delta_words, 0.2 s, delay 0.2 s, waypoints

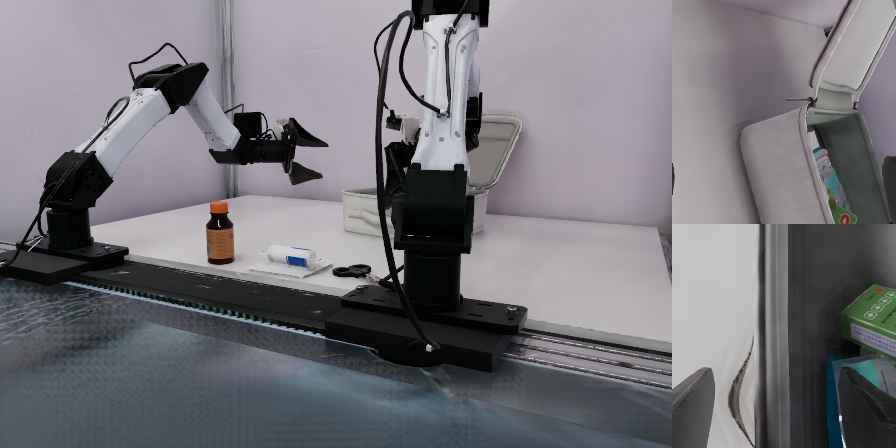R 114 155 1050, -69 50 53, 62 2 79, 49. L -41 103 1373, 96 1 29, 16 -86 -48, 85. Camera 237, 0 19 98, 100 0 0

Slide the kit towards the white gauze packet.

R tipaway 0 close 40 L up 1 tipaway 0 open 1
